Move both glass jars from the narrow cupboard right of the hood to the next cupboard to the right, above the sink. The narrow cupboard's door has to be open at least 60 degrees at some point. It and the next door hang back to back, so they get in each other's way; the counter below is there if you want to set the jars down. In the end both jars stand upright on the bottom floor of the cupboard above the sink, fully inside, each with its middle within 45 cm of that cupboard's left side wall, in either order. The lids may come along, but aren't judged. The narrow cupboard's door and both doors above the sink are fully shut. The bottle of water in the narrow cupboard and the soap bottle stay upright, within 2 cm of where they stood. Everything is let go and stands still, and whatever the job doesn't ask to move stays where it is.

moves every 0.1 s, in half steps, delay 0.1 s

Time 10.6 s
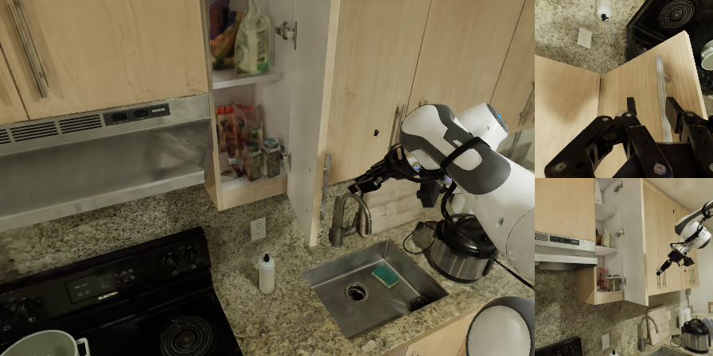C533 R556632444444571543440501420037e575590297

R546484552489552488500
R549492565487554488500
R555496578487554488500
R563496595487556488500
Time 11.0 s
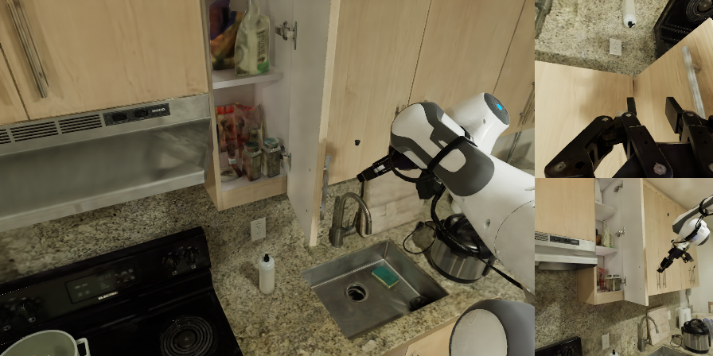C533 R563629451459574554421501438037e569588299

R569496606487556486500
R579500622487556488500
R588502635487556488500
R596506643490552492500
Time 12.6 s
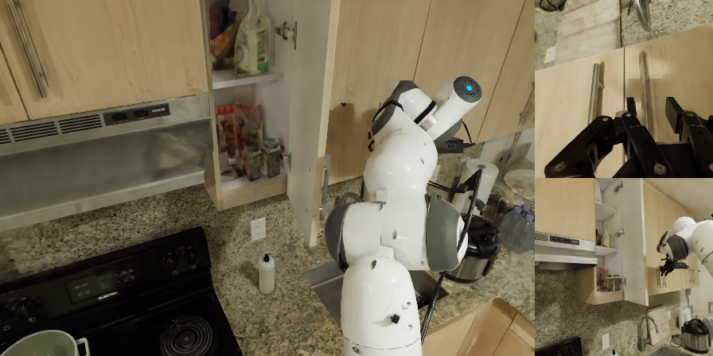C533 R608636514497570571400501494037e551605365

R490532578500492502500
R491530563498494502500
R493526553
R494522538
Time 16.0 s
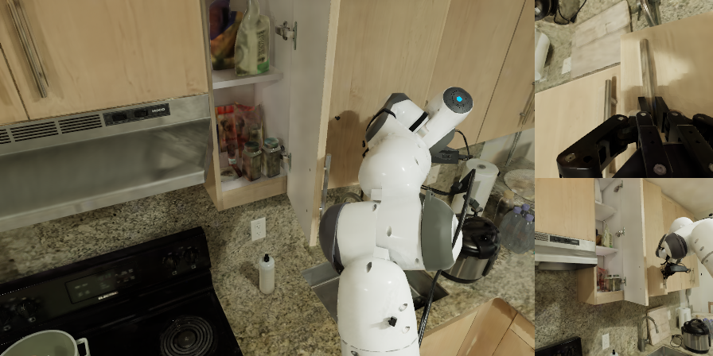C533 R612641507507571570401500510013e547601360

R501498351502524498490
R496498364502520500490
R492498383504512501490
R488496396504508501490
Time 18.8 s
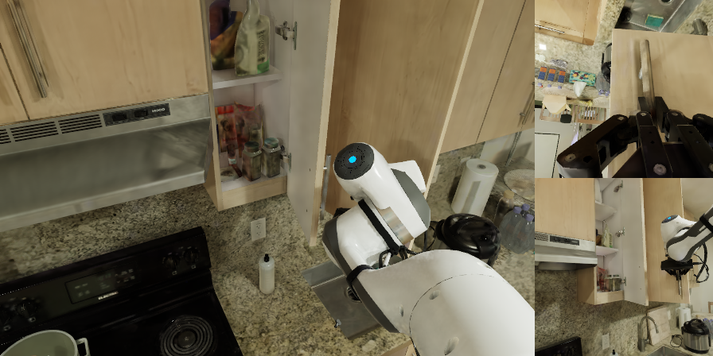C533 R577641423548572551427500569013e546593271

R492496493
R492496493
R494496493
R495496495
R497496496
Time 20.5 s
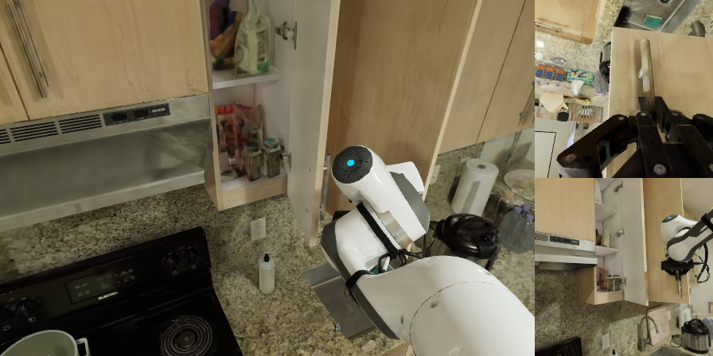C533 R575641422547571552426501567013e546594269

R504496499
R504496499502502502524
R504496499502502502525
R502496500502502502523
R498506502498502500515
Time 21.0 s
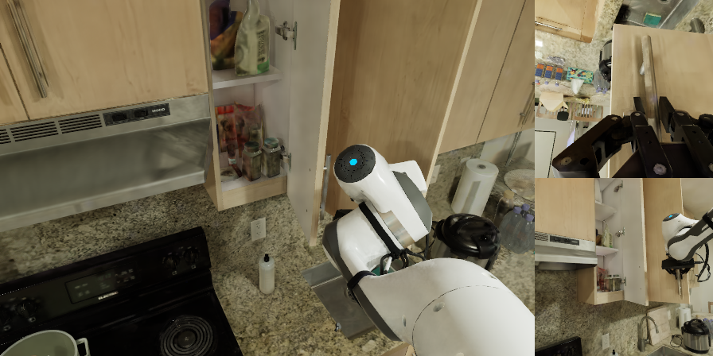C533 R577638422547570553426499567032e547594269

R493518506496502501506
R493524508
R493522508
R493516506
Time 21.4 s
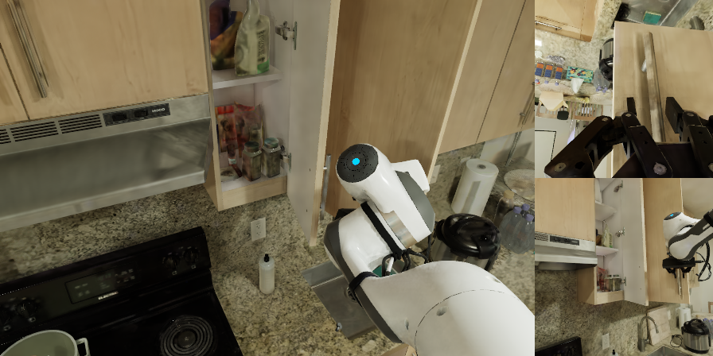C533 R577639422547571553426500567038e547595268

R493508504
R494500501
R498496500
R500494500
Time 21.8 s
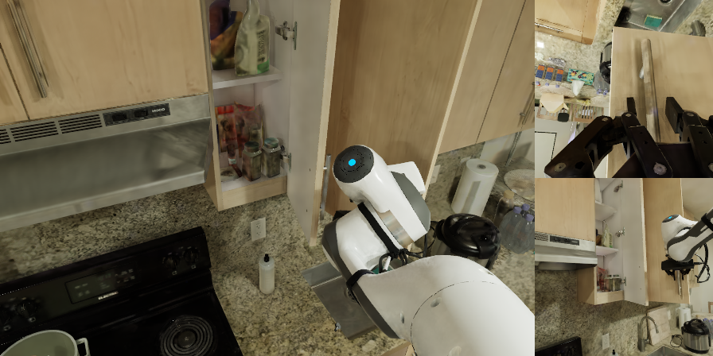C533 R576641422547571552426501567038e547594270

R491488488
R481480477504500497500
R458464456507500492500
R440454437512498489500
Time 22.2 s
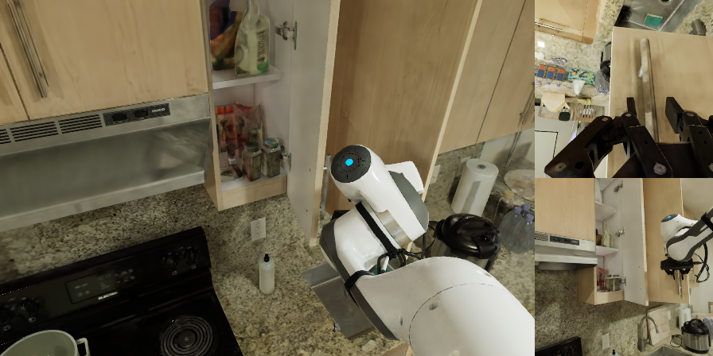C533 R575639422548570552426501568038e546595268

R402456443514492489500
R374464453514486489500
R354478476514480491500
R348488497512478491500
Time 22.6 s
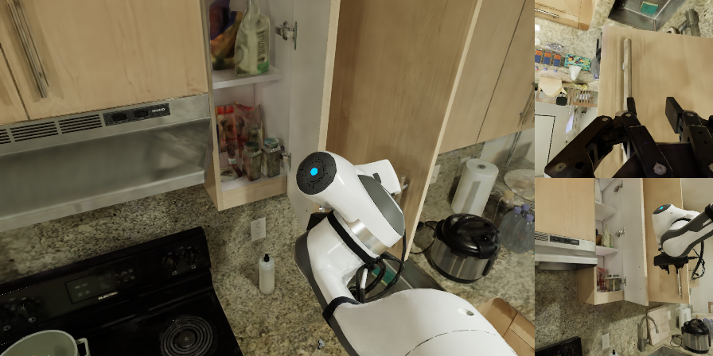C533 R557631416551562560423501564038e545600260

R350496515511476494500
R350498527511474494500
R351494550511472496500
R350490566511470496500
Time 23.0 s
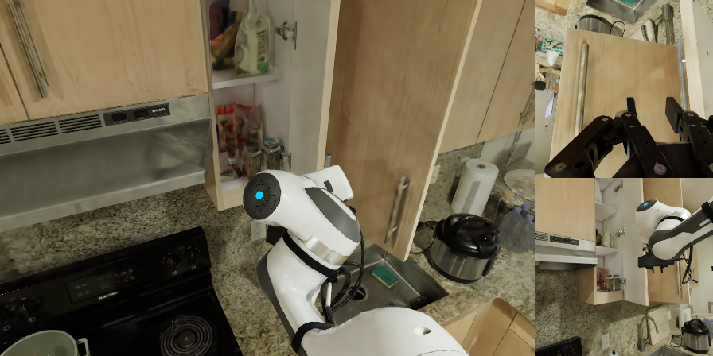C533 R534629417546555570416502554038e544600261

R362488590511470496500
R372488611513470495500
R389490634513472495500
R403492651513472495500
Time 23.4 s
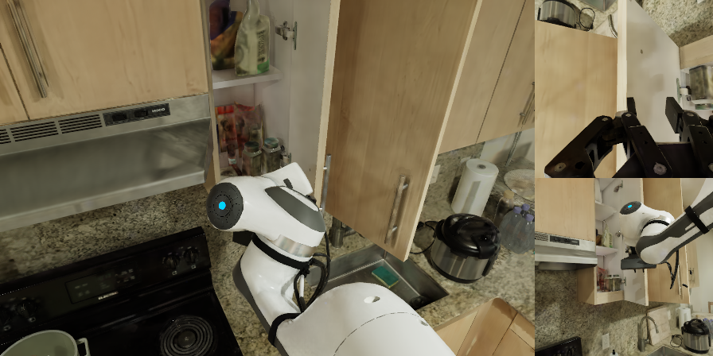C533 R516628427537550578409501543038e541595268

R415494657513472495500
R419496658515470495500
R427496646514470497500
R432496631514470499500
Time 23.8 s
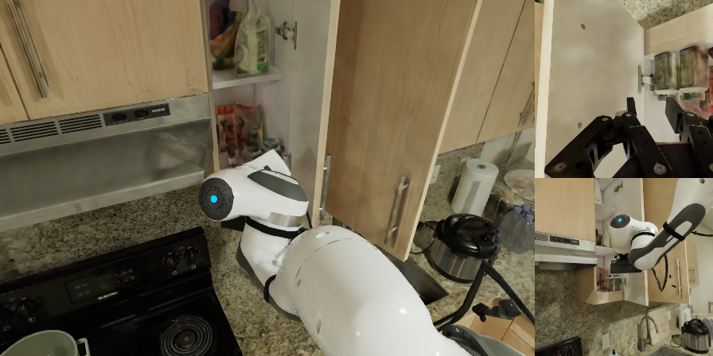C533 R502627449526541587404501528038e533588287

R441494608512472499500
R450494590510474500500
R461494567508478500500
R470494549506482501500
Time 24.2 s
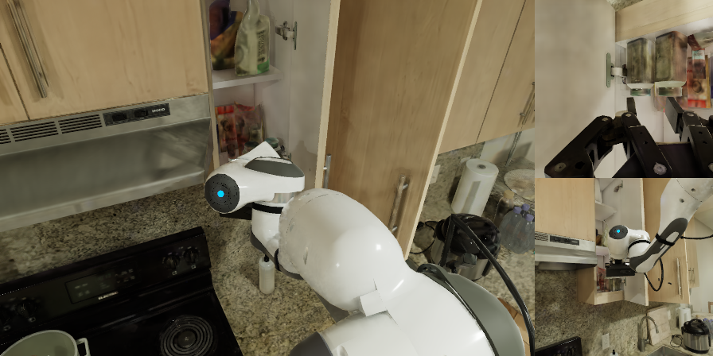C533 R495627462517536592402501518038e532585300

R478494531504488501500
R485494517502492502500
R488496511502492500500
R493496508502494500500
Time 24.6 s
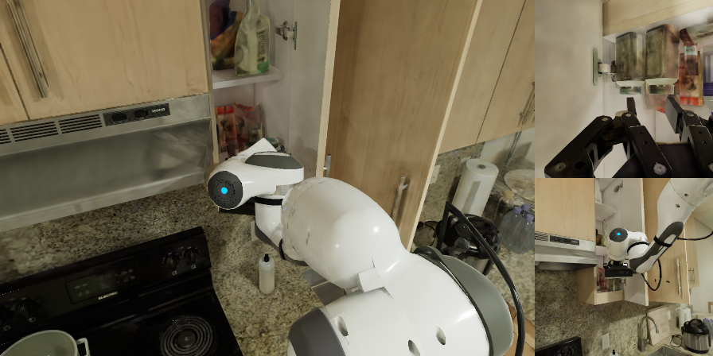C533 R493627465514536592401500515038e532584305

R495498505502494500500
R495498505502494500500
R497500505
R499500504
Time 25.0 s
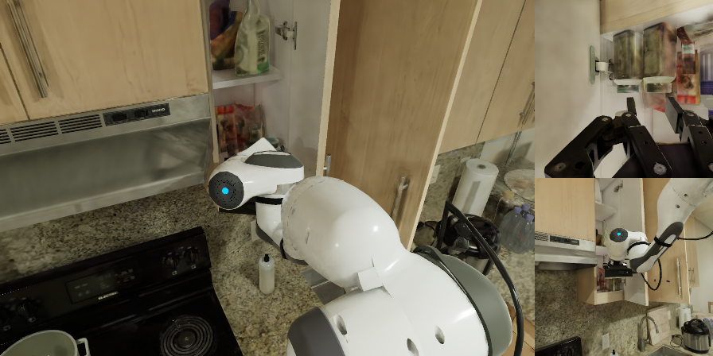C533 R493627466512535593401500513038e532584305

hold
hold
hold
hold
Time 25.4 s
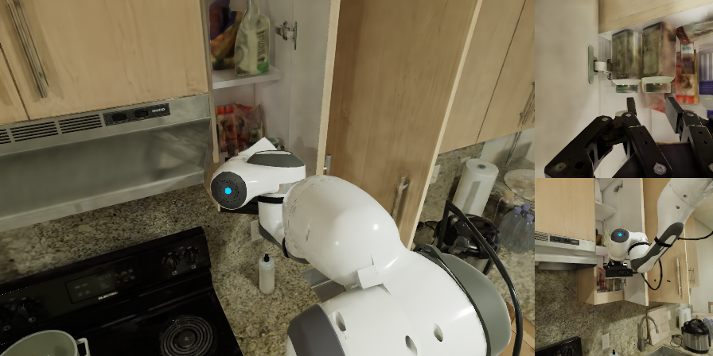C533 R493627466512535593401500512038e532584305

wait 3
R497500505502500500532
R494502509505502497532
R488502519512502498529
R484502530518502496520
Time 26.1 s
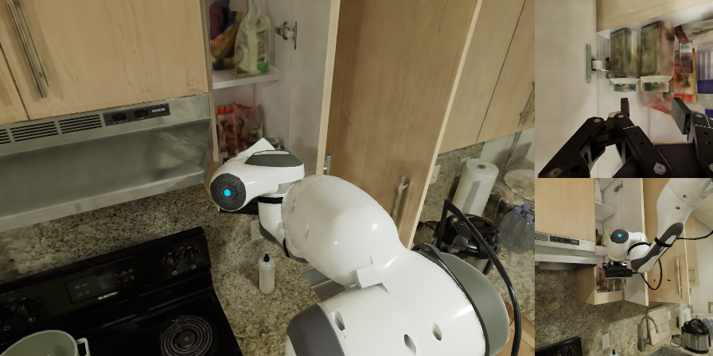C533 R492627467511532594401500512059e531584307

R484502538522504495511
R480502543524504497500
R482502549526502499500
R480504551528500498500
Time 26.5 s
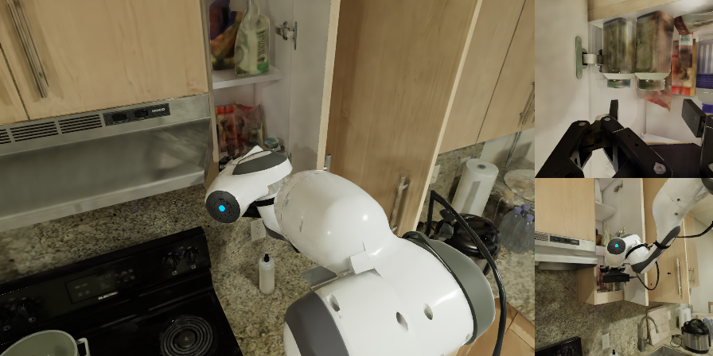C533 R489628472512520597401502512070e532584312

R484506559529498500500
R487508562527498501500
R492506567519498502500
R496506570511498502500
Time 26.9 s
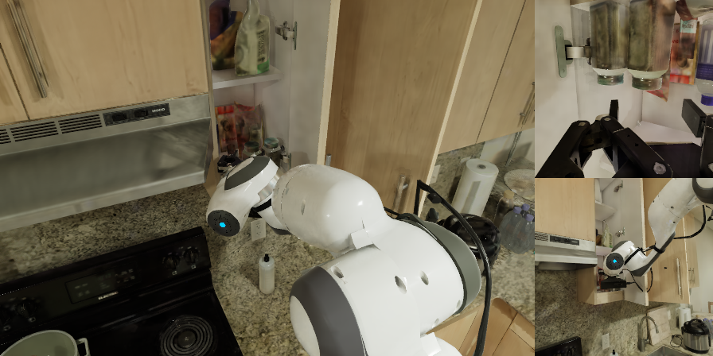C533 R488629480511506599401501511070e534585321

R498504566
R499502562
R499504555
R500508549
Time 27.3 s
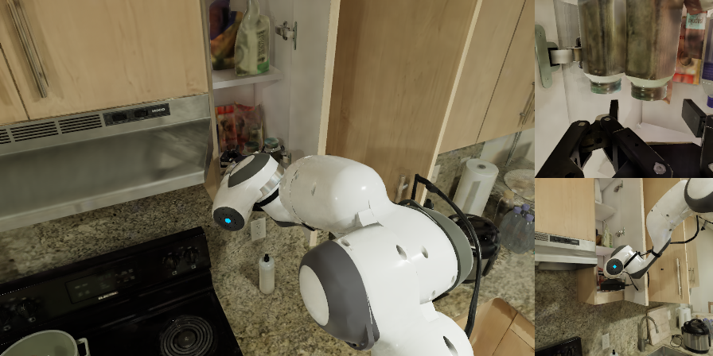C533 R488629488510505599400499510070e536586330

R498510541
R499510535
R497508523501502494500
R497506515501502494500
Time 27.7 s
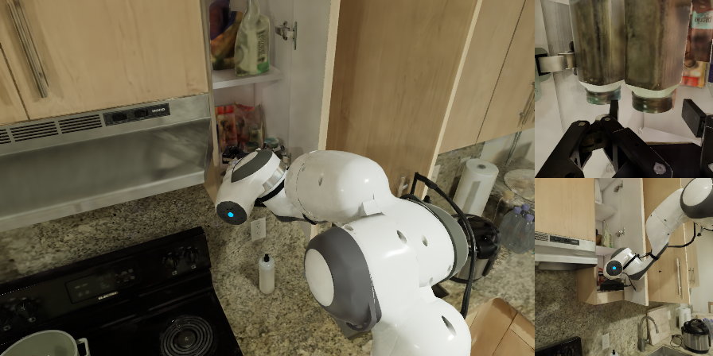C533 R489630494509505599400497509070e539588336

R495504507501502494500
R494502501501502494500
R494502499501502494500
R494502499500502492500
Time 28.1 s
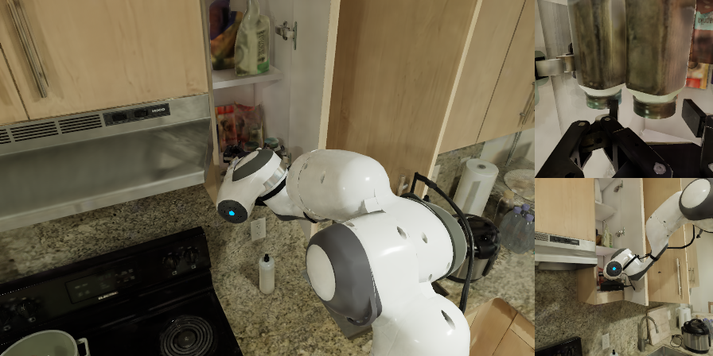C533 R489630495510504599401497510070e539588338

R494502499499502494500
R494504499
hold
hold
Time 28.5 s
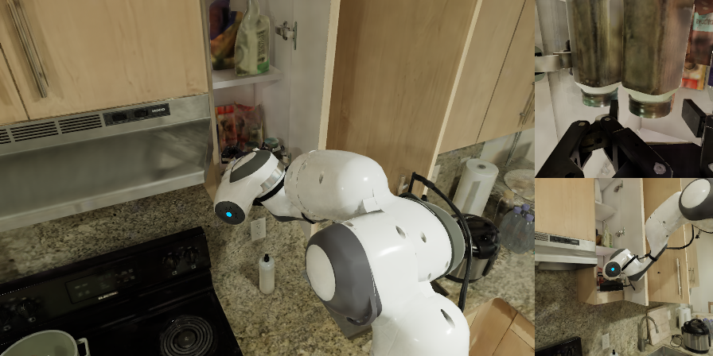C533 R488630495510504599400500510070e539588338

R506502501
R506500501
hold
hold
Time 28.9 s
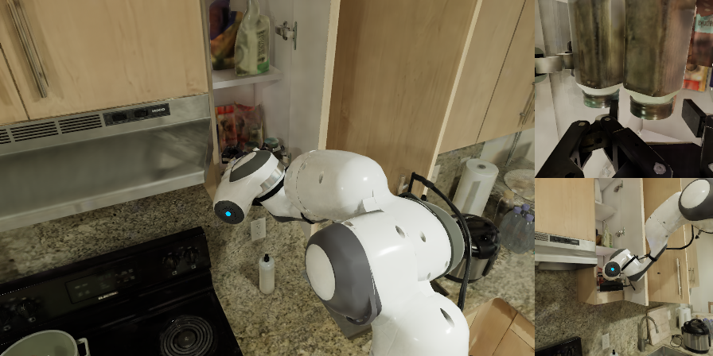C533 R488630495511504599401500511070e539589338

hold
hold
hold
hold
R500500498500500500460
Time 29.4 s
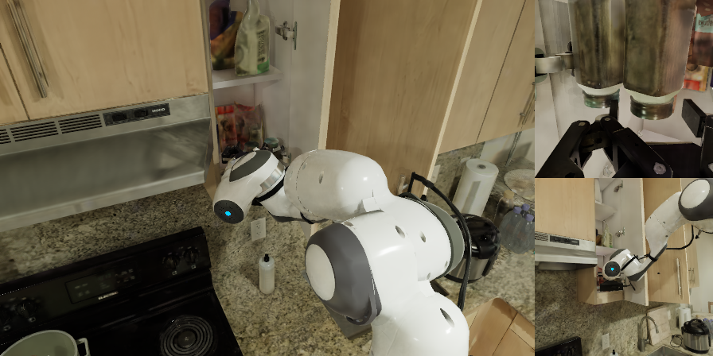C533 R488630495511504599401500511070e539589338

R500500498500500500460
R500500498500500500460
R500500498500500500460
R500500498500500500460
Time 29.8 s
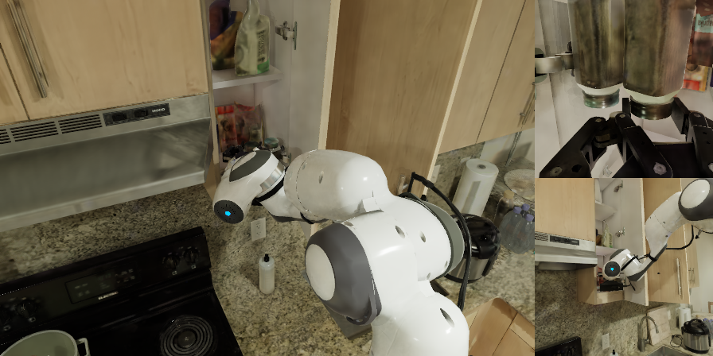C533 R488630495511504599401500511044e539589338

R500500498500500500460
R500500498500500500460
R500500498500500500460
hold
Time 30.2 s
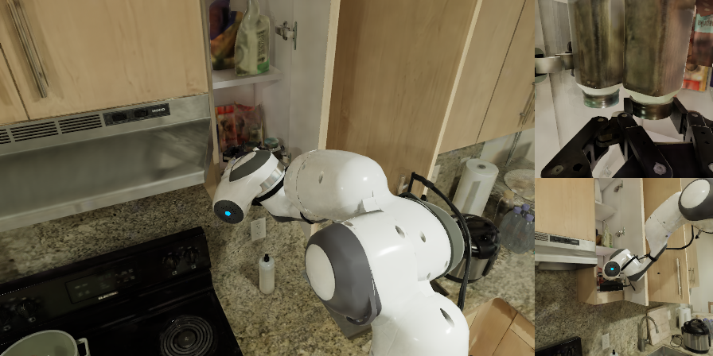C533 R488630495511505599401500511044e539588338

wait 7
R502490498
R501480496
R500470492
R502460489
R504456489
R506456489
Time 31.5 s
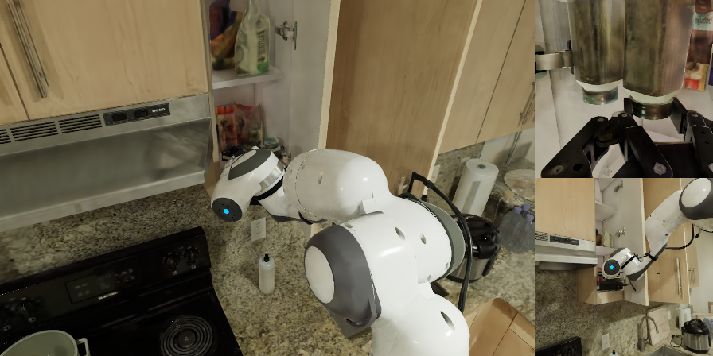C533 R488629493511506599401499511044e538588337

R507464492
R505474497
R506482499
R506486501
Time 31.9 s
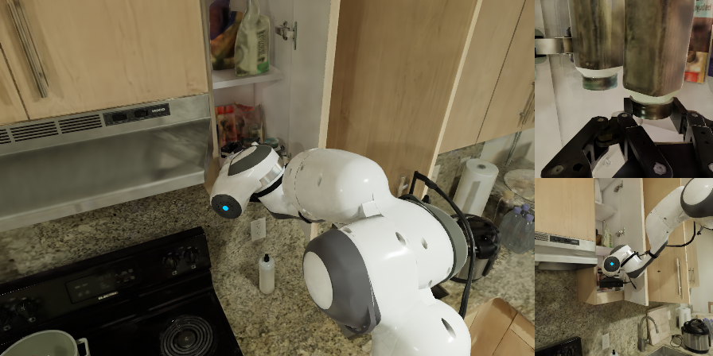C533 R487626492511505599401499511044e538587335

R506486501
R506486501
R506486501
R504488501
R502492502
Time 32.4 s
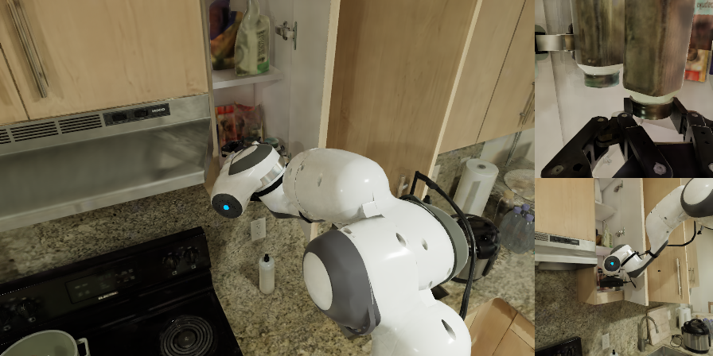C533 R488625492511505599401500511044e538587334

R500496502
hold
hold
hold
hold
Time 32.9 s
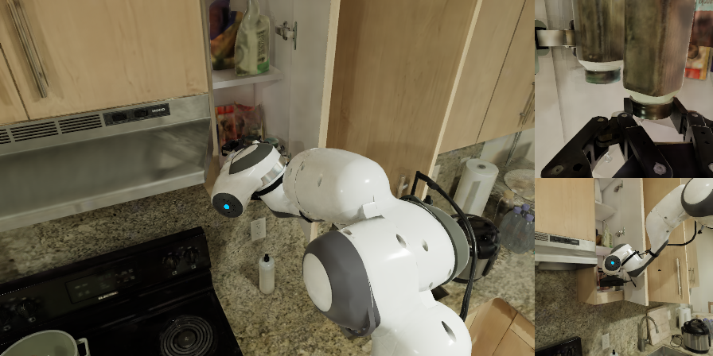C533 R488624492511505599401500511044e538587334

hold
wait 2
R501496485
R504494469
R511488436
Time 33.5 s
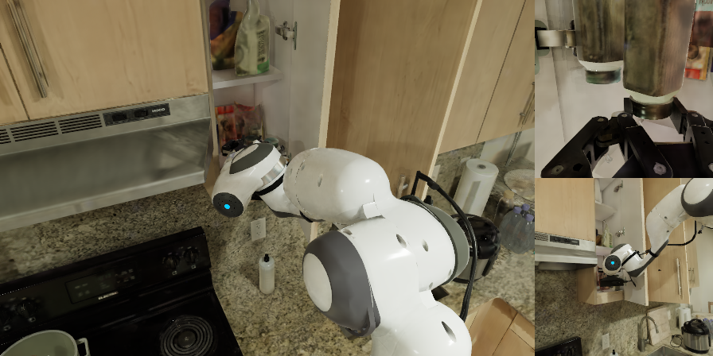C533 R488624492510505599401500510044e537587332

R521484404
R535482366
R550476340502506502490
R565470325505506503490
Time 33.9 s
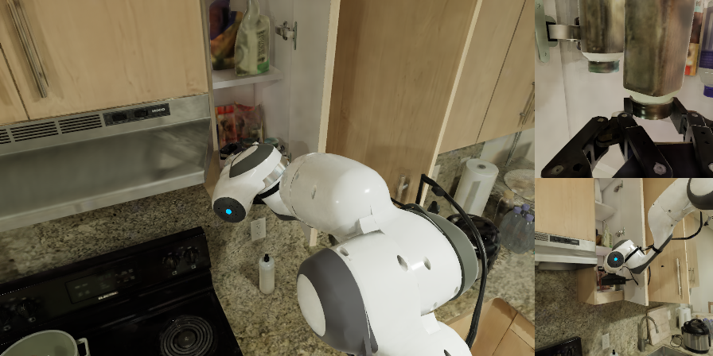C533 R488622483508506600400502507044e535585322

R577466320505504503490
R585460321505502505490
R590456326506500507490
R593450331508496507490
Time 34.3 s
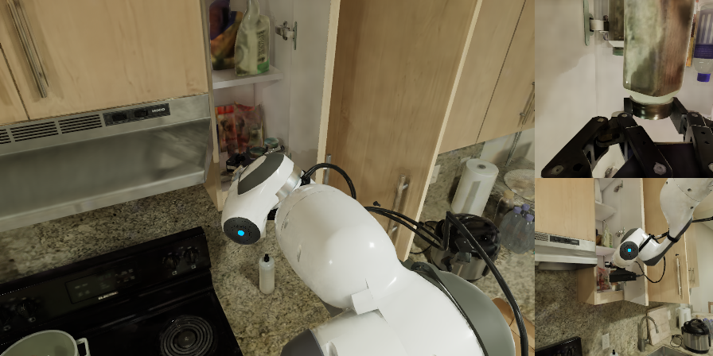C533 R495617461506507600400503505044e530586296

R592446337508494507490
R596446347506494507490
R601446356506494507490
R609448369505494505490
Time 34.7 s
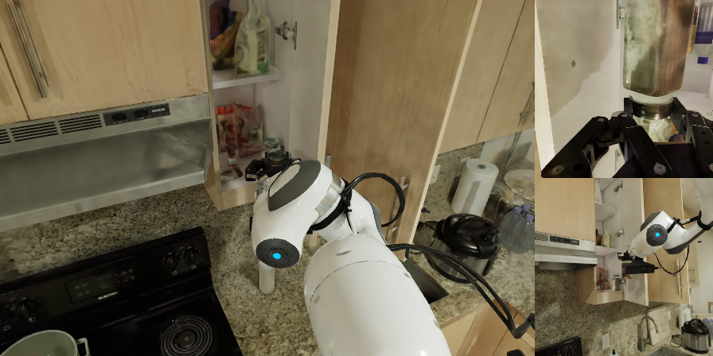C533 R509608437501506600400502501044e533594271

R616450382503496505490
R624454398
R629456412503502504490
R636460426503504504490
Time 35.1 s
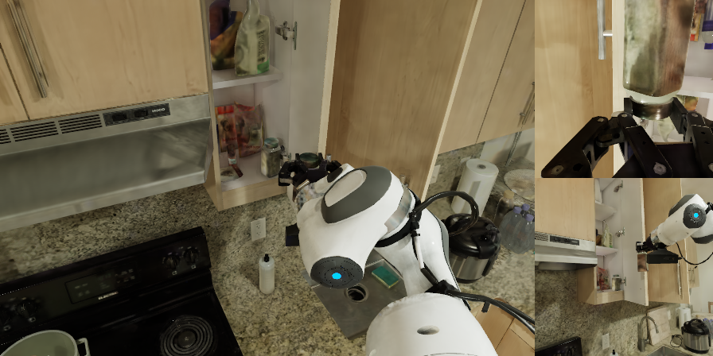C533 R527599421499505600400501499044e538603257

R640466438502508502490
R649470448500510502490
R652474456500512502490
R654472464500514502490
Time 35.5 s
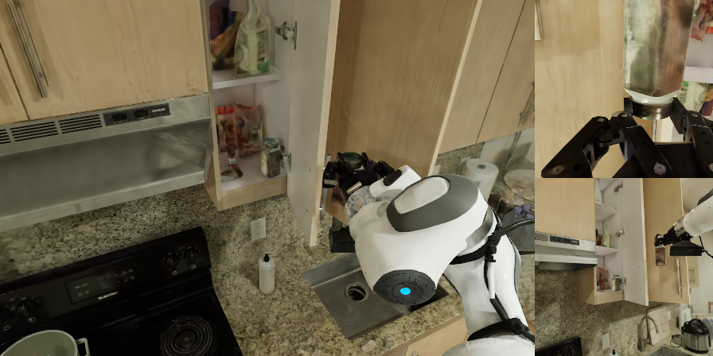C533 R545594412502504600400501502044e540608252

R655472469500514502490
R655472478500514502490
R656474485500514502490
R660476503498512502490
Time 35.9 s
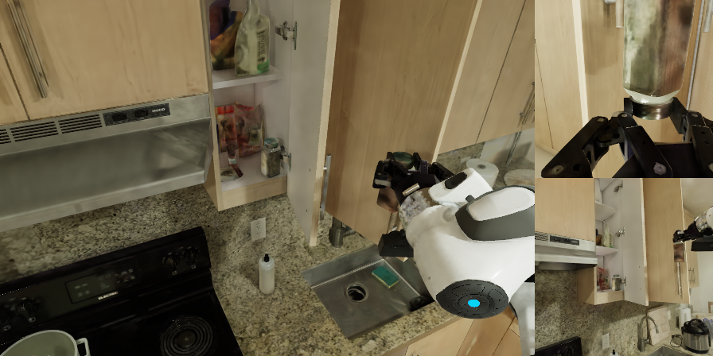C533 R571589405510503599401501510044e542608251

R659478518496512503490
R652474550496510503490
R641472577496506503490
R624468611
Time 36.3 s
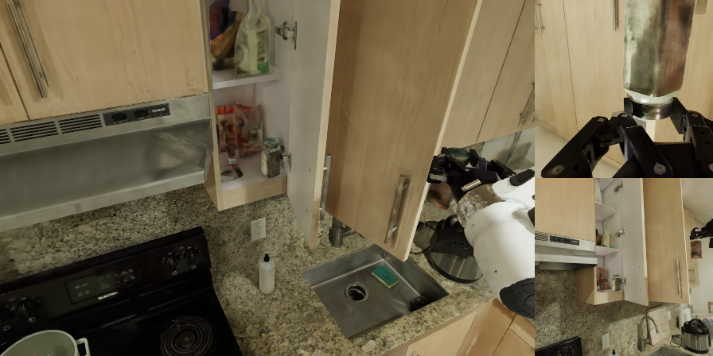C533 R595586404518502598402501518044e549604256

R612464636496500503490
R600462657
R592460667
R578464676498496500490
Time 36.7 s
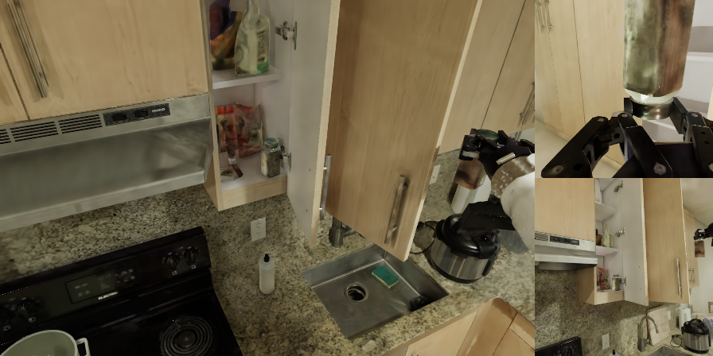C533 R609582417518503598402500518044e562598267

R567466680498494498490
R536476680498486498490
R507484676500480498490
R483496669500476498490e570500659
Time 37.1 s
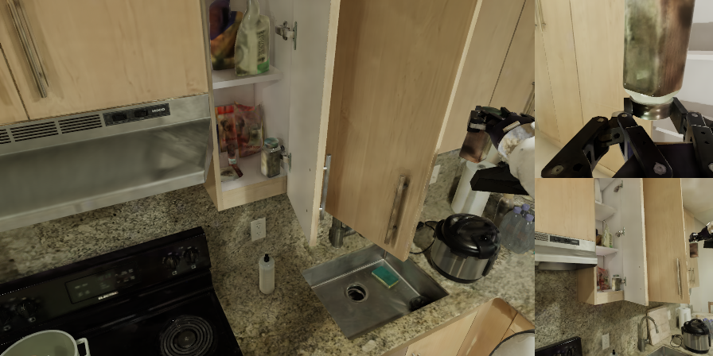C533 R620580442513504599401499513044e577593290

R470506660499476496490
R463520653502476498490
R458532648502476498490
R454552641498478498490
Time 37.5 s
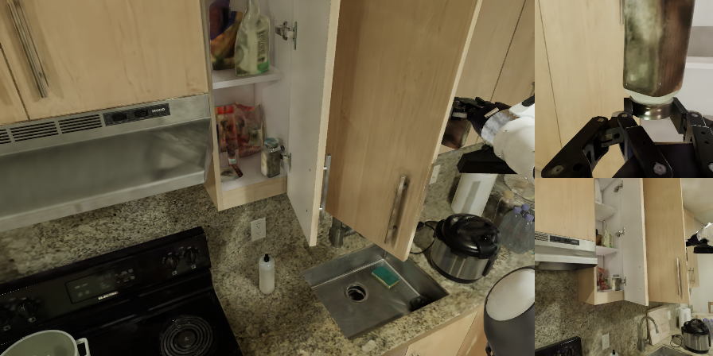C533 R616585464502506600400500502044e587595310

R448568634495480497490
R454588622493482497490
R458598613491484498490
R467608607490486500490
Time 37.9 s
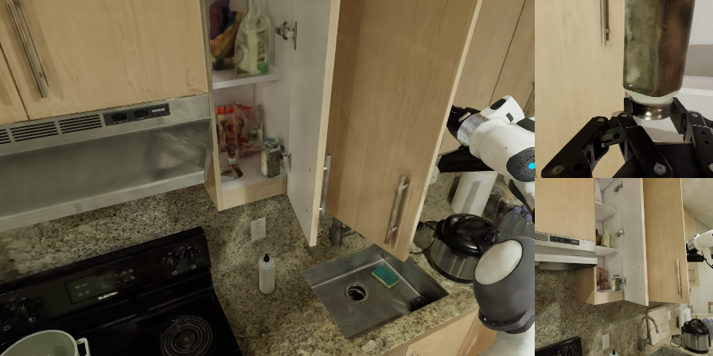C533 R611599480494512599400501494044e592600325

R472614602490490500490
R472614598488492501490
R471610594488494501490
R473594587488498501490
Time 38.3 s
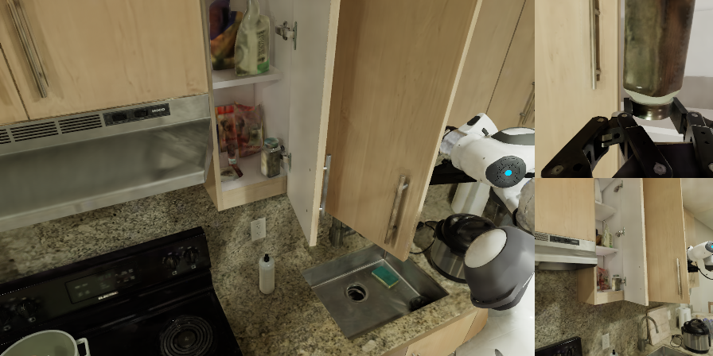C533 R608620492490520597401501489044e595606337

R472580580488500501490
R474558569490502502490
R476544560492504502490
R479524547
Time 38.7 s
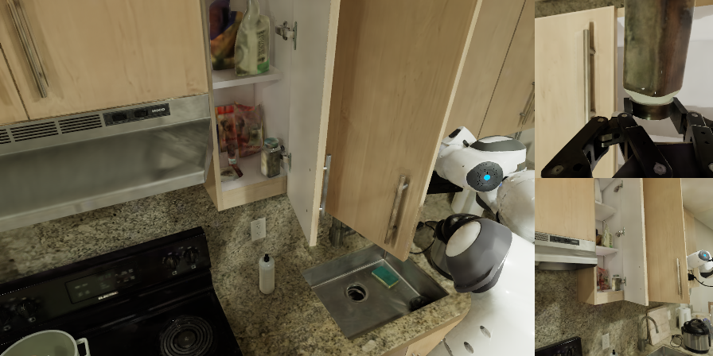C533 R606635500490528595401501489044e594610347

R484512538498504500490
R490498531
R494490528
R493484526
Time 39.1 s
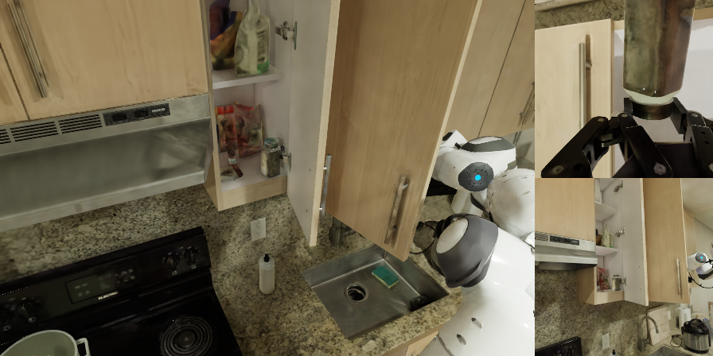C533 R605638502490530595401501489044e593611350

R491484524
R490484522
R488484523
R490486521
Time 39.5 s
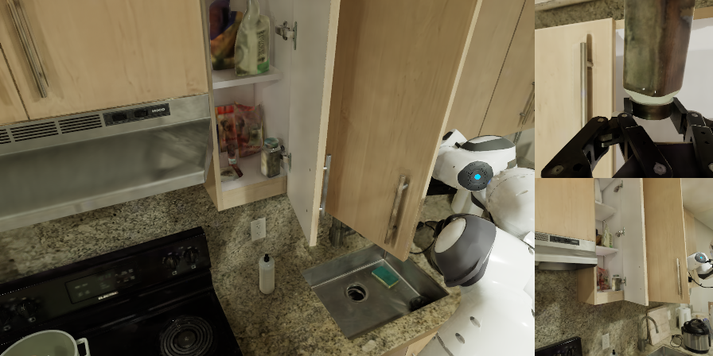C533 R605637503490530595401500490044e592612351

R494490518
R500496510
R505500503
R508502498
